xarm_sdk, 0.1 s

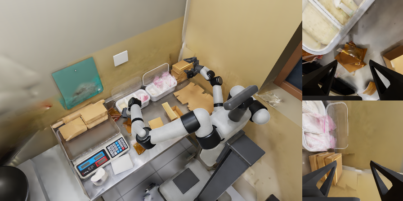R 535 -238 265, 94 27 -22, 23 -1 97, 89. L 497 246 71, 15 -18 -97, -74 -67 1, 85. Camera -211 623 1251, 50 -38 -78, -60 -80 1
right.set_servo_cartesian([534.6, -238.3, 264.8, 102.9, -4.2, 105.4])
right.set_gripper_position(840)
left.set_servo_cartesian([497.3, 246.1, 70.6, 179.2, -13.3, -47.5])
left.set_gripper_position(805)

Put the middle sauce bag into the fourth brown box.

right.set_servo_cartesian([534.7, -238.2, 265.0, 102.8, -4.2, 105.4])
right.set_gripper_position(848)
left.set_servo_cartesian([501.5, 246.6, 56.3, 179.2, -16.4, -46.6])
left.set_gripper_position(800)
